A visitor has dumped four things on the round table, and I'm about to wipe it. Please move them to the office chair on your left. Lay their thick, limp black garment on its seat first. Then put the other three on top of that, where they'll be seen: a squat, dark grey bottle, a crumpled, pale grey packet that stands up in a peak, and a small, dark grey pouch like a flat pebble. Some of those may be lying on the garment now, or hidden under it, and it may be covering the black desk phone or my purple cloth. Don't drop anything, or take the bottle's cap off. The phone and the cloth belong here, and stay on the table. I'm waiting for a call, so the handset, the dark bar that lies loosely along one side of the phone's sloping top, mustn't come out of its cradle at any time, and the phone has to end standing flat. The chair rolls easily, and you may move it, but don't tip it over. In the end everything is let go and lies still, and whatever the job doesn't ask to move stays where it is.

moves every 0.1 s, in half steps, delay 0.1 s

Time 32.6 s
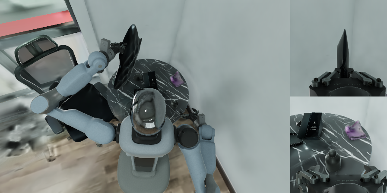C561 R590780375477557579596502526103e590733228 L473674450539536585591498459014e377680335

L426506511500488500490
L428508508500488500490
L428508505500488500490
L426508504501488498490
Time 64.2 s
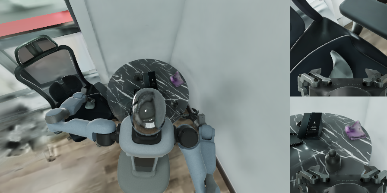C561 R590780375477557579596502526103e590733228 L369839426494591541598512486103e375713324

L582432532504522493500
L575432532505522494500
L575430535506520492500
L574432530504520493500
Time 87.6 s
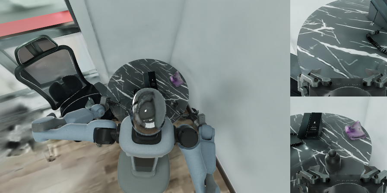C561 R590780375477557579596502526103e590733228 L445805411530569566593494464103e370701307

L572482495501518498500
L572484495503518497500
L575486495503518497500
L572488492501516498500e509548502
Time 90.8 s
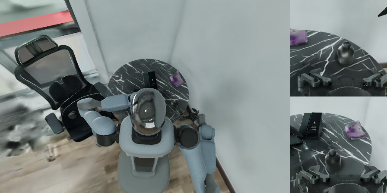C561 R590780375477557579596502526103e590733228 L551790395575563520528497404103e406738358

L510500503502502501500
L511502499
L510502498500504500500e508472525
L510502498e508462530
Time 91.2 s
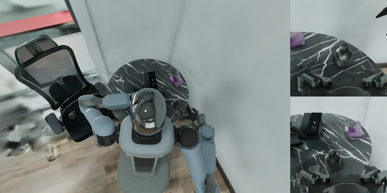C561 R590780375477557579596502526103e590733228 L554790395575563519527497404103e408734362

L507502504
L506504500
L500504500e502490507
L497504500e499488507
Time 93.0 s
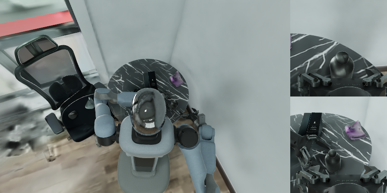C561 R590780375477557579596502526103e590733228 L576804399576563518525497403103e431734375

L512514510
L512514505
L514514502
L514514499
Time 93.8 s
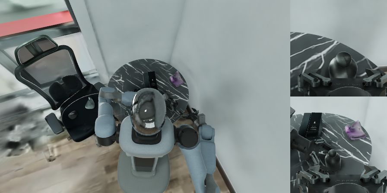C561 R590780375477557579596502526103e590733228 L582810401575563518526497403103e438734378

L507508504
L506506500500502500460
L503504497500502500460
L501502498500500500460
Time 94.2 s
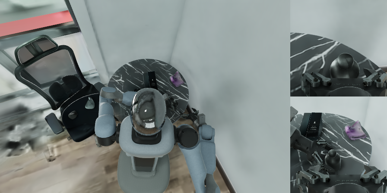C561 R590780375477557579596502526103e590733228 L583811402575563518526498403085e440734378

L501500498500500500460
L501500498500500500460
L500500500500500500460
L500500500500500500460
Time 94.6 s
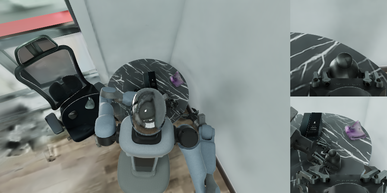C561 R590780375477557579596502526103e590733228 L583811402575563518525498403062e440734378

L500500500500500500460
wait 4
L493478499
L487456497
L472420500
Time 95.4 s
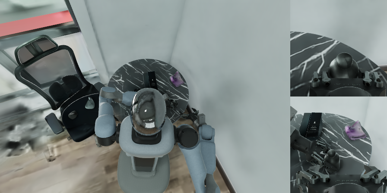C561 R590780375477557579596502526103e590733228 L581810401574564518526497403062e438733378

L463392500
L454384498
L455386491
L477426494
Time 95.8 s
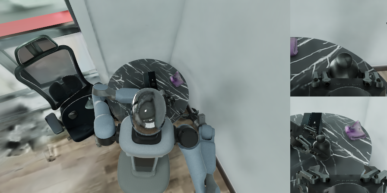C561 R590780375477557579596502526103e590733228 L572793401574565518526497404062e428726379

L498464499e492476506
L504490498e502486507
L504490501
L507488501
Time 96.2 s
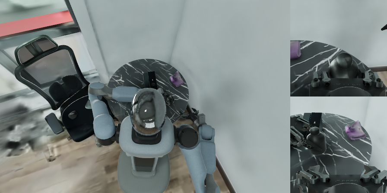C561 R590780375477557579596502526103e590733228 L569787401574564518526497403062e424721379

L506490500
L504490501
L503494503
L502496501
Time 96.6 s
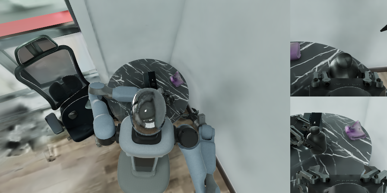C561 R590780375477557579596502526103e590733228 L570786400575564518526498403062e424721379

hold
hold
L470502501500494500490
L441506502500486500490
L425512500499482502490
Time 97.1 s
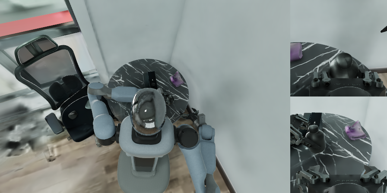C561 R590780375477557579596502526103e590733228 L567786401575563521529498404062e422721378

L428512489497484500490e445488472
L429510488498486499490e443484471
L426512495499486502490
L427512496499484502490
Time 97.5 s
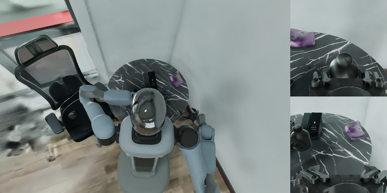C561 R590780375477557579596502526103e590733228 L552787402572563530540498408062e410719371

L427512494499484502490
L427514491499484502490
L428512492500484500490
L427514491498484499490
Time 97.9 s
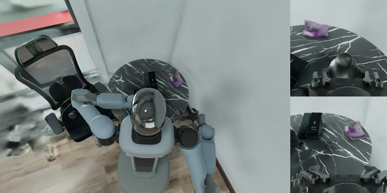C561 R590780375477557579596502526103e590733228 L537789402567563538551498414062e399718363

L426514492497484500490
L426514492499484502490
L427512494499484502490
L428514492497484500490
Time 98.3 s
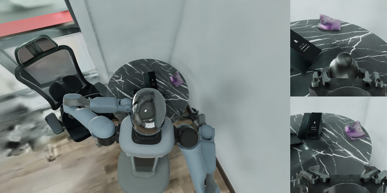C561 R590780375477557579596502526103e590733228 L522790402563563546560498420062e390716353

L427512494499484502490e460498435
L424514494499482502490e460498433
L427512494497482500490
L429512495500484500490
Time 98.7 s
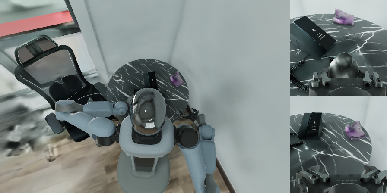C561 R590780375477557579596502526103e590733228 L507792402556563553570498428062e382714341

L426510495500484500490
L424516491497484500490
L426514492499484502490
L427514494499484502490
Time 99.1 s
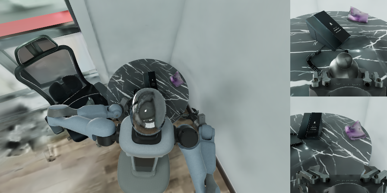C561 R590780375477557579596502526103e590733228 L492793402550563560578498437062e376710330

L427514494497482500490
L424514494497482500490e482480446
L423514493499484502490e485478446
L426514495499484502490
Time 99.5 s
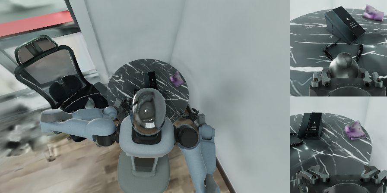C561 R590780375477557579596502526103e590733228 L477795402542563565585497447062e373705321

L426514495499484502490
L423514495499482502490
L421516494497482503490
L421516494497482500490
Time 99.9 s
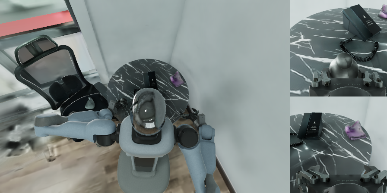C561 R590780375477557579596502526103e590733228 L463796402535563570590498457062e371699313

L420516496499482502490
L420518493497484503490
L421516494497484500490
L419516494499482502490
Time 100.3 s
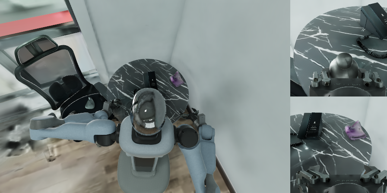C561 R590780375477557579596502526103e590733228 L448798402526563573595497468062e370694307

L419516494497482503490
L420518493497482503490
L420518496499482502490
L421520491497482500490
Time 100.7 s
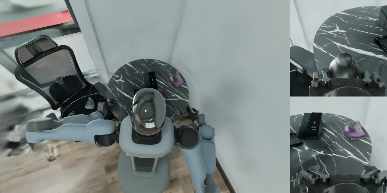C561 R590780375477557579596502526103e590733228 L433800402517563576598497480062e370690303

L420522493499482502490
L419524494497482503490
L420526493497482503490
L419526494499482502490
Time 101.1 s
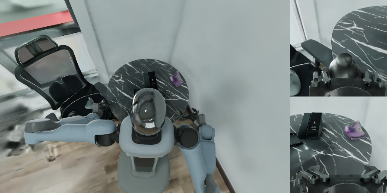C561 R590780375477557579596502526103e590733228 L419803402508563577600497493062e370688302

L421532491499482502490
L421532491497482503490
L424536491497484503490
L427536494499484502490
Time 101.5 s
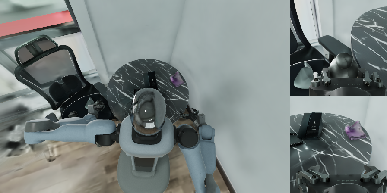C561 R590780375477557579596502526103e590733228 L404808401498563578600497505062e370688302

L426538492497486500490
L428540492499486502490
L426542492497486503490
L430546491496486502490
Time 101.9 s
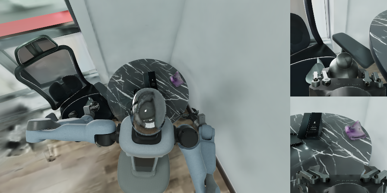C561 R590780375477557579596502526103e590733228 L391814401490563577599497515062e370691304

L427544494499486502490
L430548493499488502490
L432550490497488503490
L430550491497486503490
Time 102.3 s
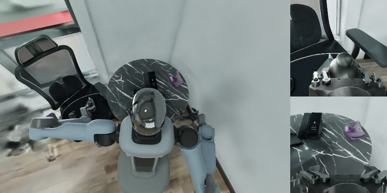C561 R590780375477557579596502526103e590733228 L379823401484563576597496524062e370695308

L434552492497486503490
L434550492497488503490e503538505
L432550490499488502490e504540501
L428552487499486502490
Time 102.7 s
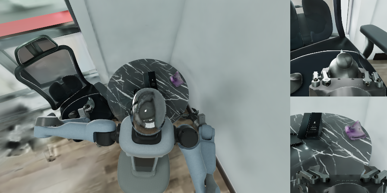C561 R590780375477557579596502526103e590733228 L368832402477563574594496533062e371702311

L428554487497486503490
L431548495499486504490
L431548495499486504490
L433548493497486503490
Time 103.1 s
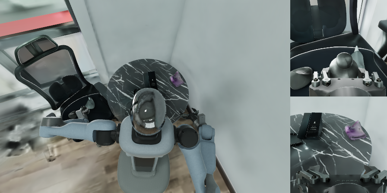C561 R590780375477557579596502526103e590733228 L356844401469564571590496543062e373712314

L438554493497488503490
L445560493500492503490e518560500
L451560490500494503490e519562495
L460536485497494503490
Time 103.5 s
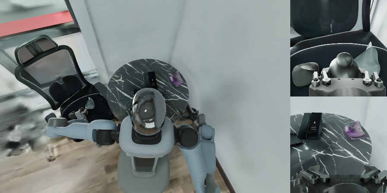C561 R590780375477557579596502526103e590733228 L349854401466563569588496548062e376721316

L471530488497496503490
L483532496
L489540491
L485530490
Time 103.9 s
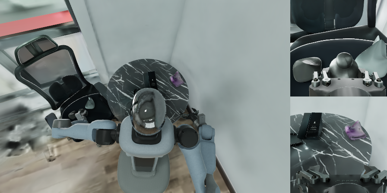C561 R590780375477557579596502526103e590733228 L347861401464564569587496549062e379728317

L482522490
L486514491e506518490
L489512491e506516487
L485512490
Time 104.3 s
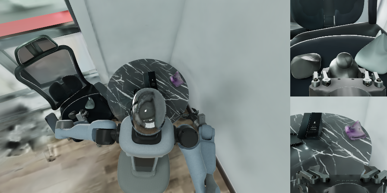C561 R590780375477557579596502526103e590733228 L346865401464563569587496549062e381733316

L486514491
L489514491
L489512491
L489514491
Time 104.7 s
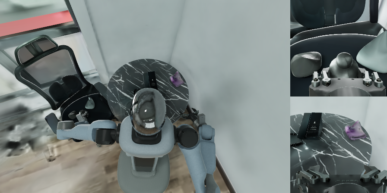C561 R590780375477557579596502526103e590733228 L345867401464563568587496549062e382735316

L491510489
L492506488
L493504489
L493504489
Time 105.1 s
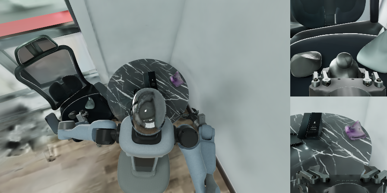C561 R590780375477557579596502526103e590733228 L345868401464563569587496549062e383736316

L493504489
L493504489
L495504491
L495502493
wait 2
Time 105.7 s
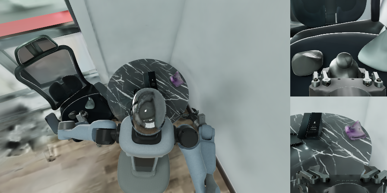C561 R590780375477557579596502526103e590733228 L345869400463563568587497549062e383736316

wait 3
L500500500500500500531
L500500500500500500531
L500500500500500500527
L504500501500500500510
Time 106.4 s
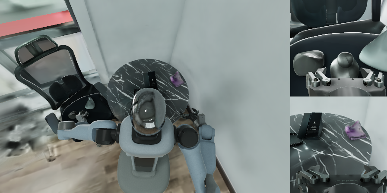C561 R590780375477557579596502526103e590733228 L344869400463564568587497550086e383736316

L504500501
hold
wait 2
L510462488
L517424470
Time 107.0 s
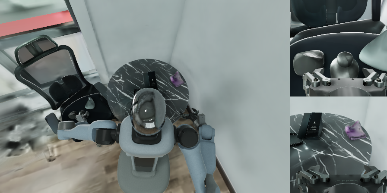C561 R590780375477557579596502526103e590733228 L344867399463563568587498550091e382734315

L525408461
L543416461
L548418462e471414466
L538414461e477412468
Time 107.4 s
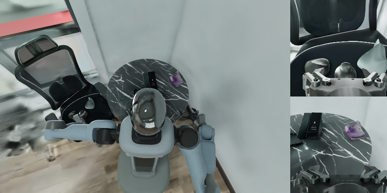C561 R590780375477557579596502526103e590733228 L347849392462563568587499550091e374716311

L536414460500502497508
L539414460500502497508
L537414458500500497511
L537416456500500497507
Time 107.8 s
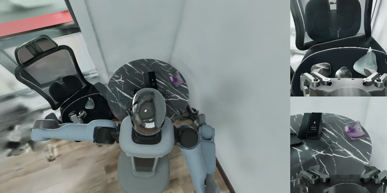C561 R590780375477557579596502526103e590733228 L352828383462563568587498550099e370696306

L526452472
L517490489
L507504498
L503504497
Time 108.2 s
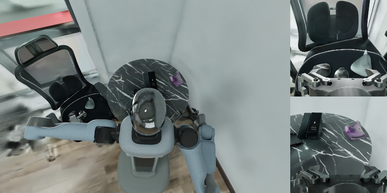C561 R590780375477557579596502526103e590733228 L355821380463563568587498549103e370687306

L504504498
L504504498
L501502498
hold
hold
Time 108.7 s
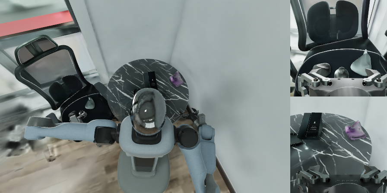C561 R590780375477557579596502526103e590733228 L355822380463563568587497550103e370687306

hold
hold
hold
hold
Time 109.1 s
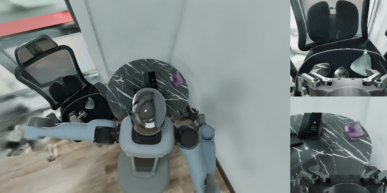C561 R590780375477557579596502526103e590733228 L355822380463563568587497550103e370687306

hold
hold
hold
hold
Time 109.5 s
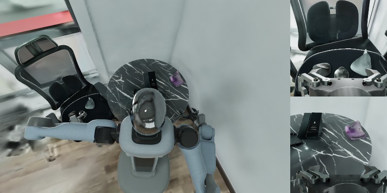C561 R590780375477557579596502526103e590733228 L355822380463563568587497550103e370687306

hold
hold
hold
hold
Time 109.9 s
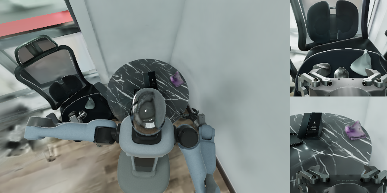C561 R590780375477557579596502526103e590733228 L355822380463563568587497550103e370687306

done
